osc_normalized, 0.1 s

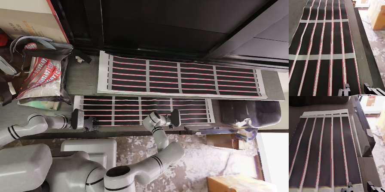R 196 -626 33, -1 -67 -74, -100 1 1, 34. L 204 -107 33, -1 -66 -75, -100 0 0, 35. Camera 146 -203 1001, 23 -22 -95, -5 -98 21

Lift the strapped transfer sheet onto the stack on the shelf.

[-0.013, -0.001, -0.013, 0.000, 0.000, 0.000, -0.08, -0.016, -0.003, -0.011, 0.000, 0.000, 0.000, -0.09]
